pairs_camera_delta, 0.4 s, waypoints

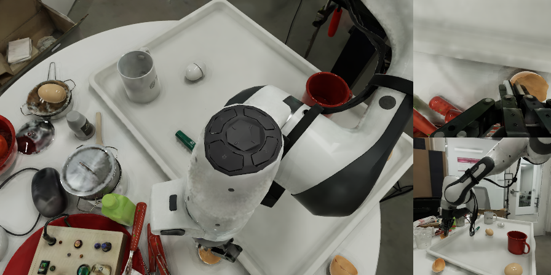R -7 194 535, -11 57 82, 76 57 -30, 5. Camera 596, 0 -45 -89

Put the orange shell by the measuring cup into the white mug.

position x=-27 y=-93 z=-32 rotation rx=+1.2 ry=+1.7 rz=+0.9 grip=-5
